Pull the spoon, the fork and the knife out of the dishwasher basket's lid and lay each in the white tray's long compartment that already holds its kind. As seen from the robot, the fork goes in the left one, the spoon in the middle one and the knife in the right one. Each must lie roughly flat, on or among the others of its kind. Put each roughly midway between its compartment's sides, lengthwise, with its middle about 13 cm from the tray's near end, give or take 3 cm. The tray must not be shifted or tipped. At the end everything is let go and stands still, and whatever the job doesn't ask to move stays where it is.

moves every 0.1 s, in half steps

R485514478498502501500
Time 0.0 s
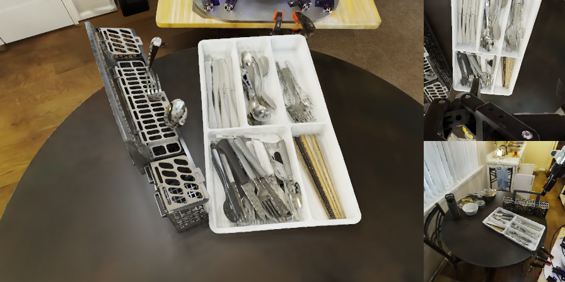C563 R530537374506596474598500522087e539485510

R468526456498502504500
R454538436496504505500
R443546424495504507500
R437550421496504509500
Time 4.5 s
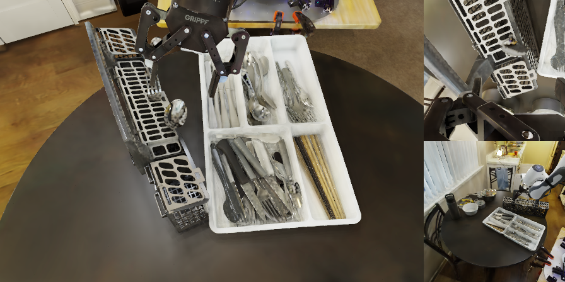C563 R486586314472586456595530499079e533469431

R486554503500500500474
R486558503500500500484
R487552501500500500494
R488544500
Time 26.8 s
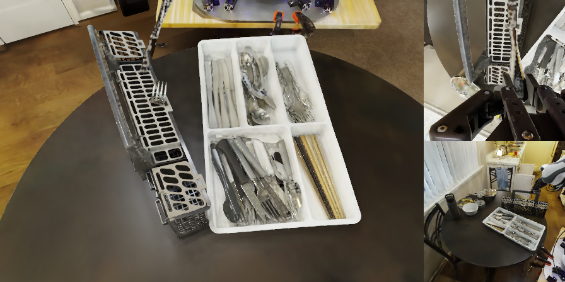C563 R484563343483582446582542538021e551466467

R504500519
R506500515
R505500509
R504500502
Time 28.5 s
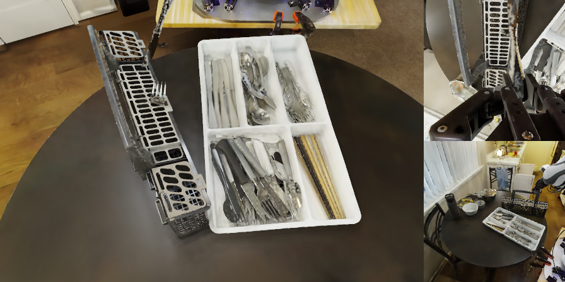C563 R485563345482583447583542538021e553467469

R498498497
R498498497
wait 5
R512504500514506501490
R526508501529514502490
R538520499539520503490
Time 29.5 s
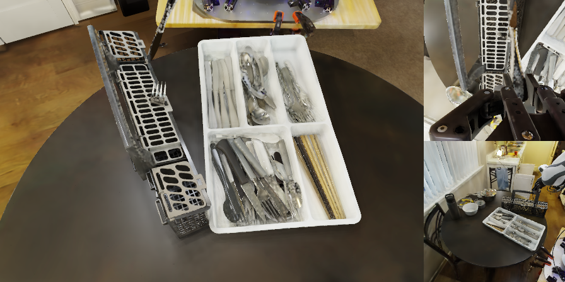C563 R487564345480587455583539539021e555467466

R542528497543524503490
R540540498543526503490
R535550496546526504490
R531560494546526504490
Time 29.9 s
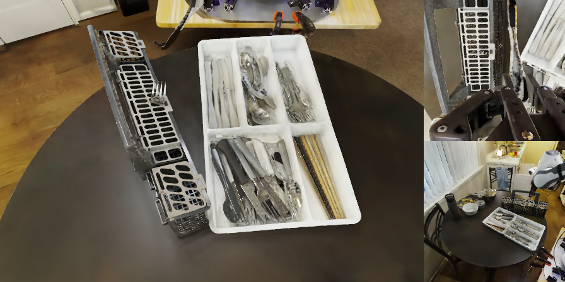C563 R494570345473594479587533537021e560467458

R531568489545526502490
R530576488544526500490
R531580485546526499490
R529586481546526499490
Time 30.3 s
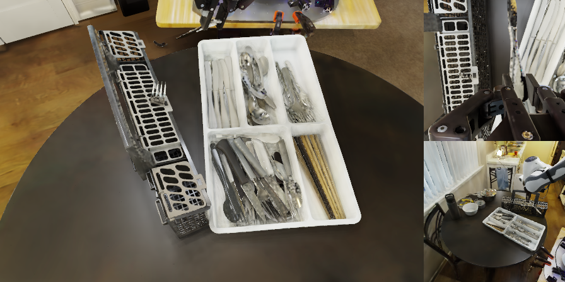C563 R498581346468595506590528534021e551467445

R529592479545528498490
R527598475544528496490
R527604475544528496490
R528610477545528495490
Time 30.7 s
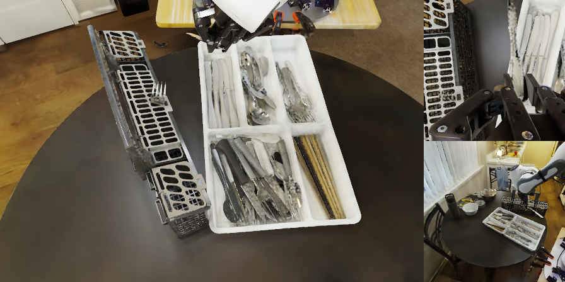C563 R500593346469590531593523527021e528471428

R529614479546528497490
R527584482535520496490
R523582484536520498490
R519578489539520501490
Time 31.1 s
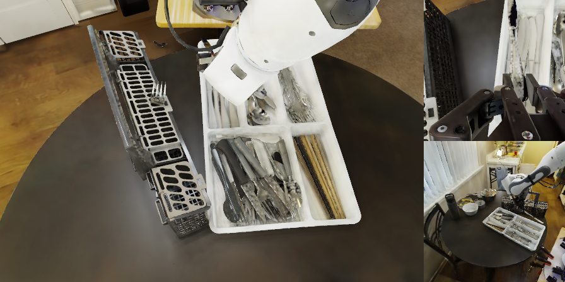C563 R503607345475583551597517520021e512486410

R517582490546522504490
R519588489547522505490
R521572488536516502490
R519566489524512502490
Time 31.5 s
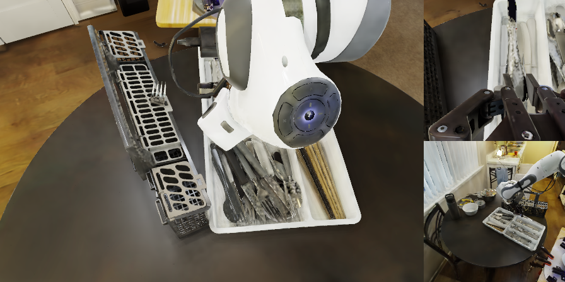C563 R504619345480571568598515513021e509502396

R515552489517508502490
R509538492513504502490
R510530494511502503490
R511518496509500504490
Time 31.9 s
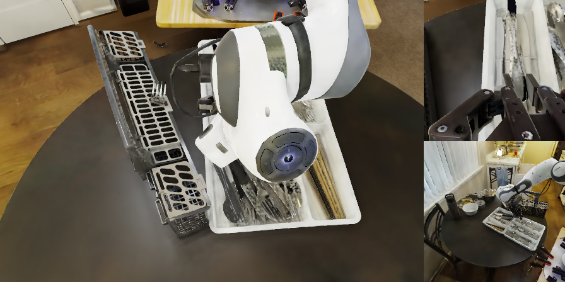C563 R504627344483567572598514511021e508511391

R512514498506500503490
R512510498
R512510500
R512512500
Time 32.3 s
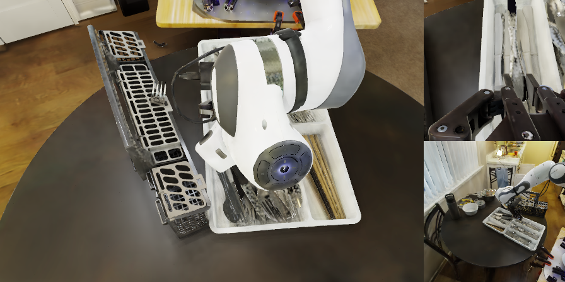C563 R504630344483566573599514510021e508514389

R512514500
R512514500
R512510498
R512506498
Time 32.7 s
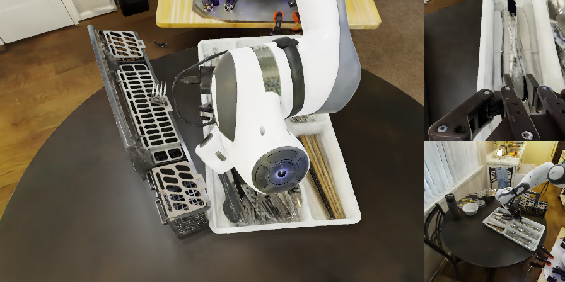C563 R504632344483565574599514510021e508516388

R512502498
R512500498
R512498498
R511498499
R511498499
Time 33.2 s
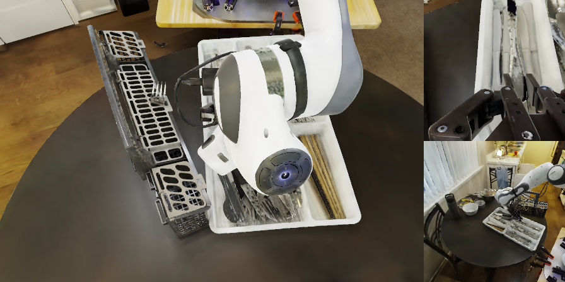C563 R505633343482565574598514511021e509516388

R507498500
R503496501
R499496503
R498496501
